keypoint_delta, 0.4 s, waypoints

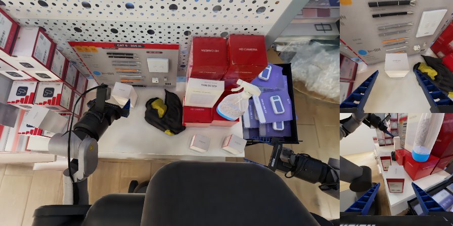R 332 748 60, -85 37 38, 41 0 91, 91. L -219 693 263, 21 57 79, 97 0 -25, 98. Camera 838, 0 96 28, 100 0 0

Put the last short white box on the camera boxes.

R500500500498500496502500504 L514541544504499499495500502
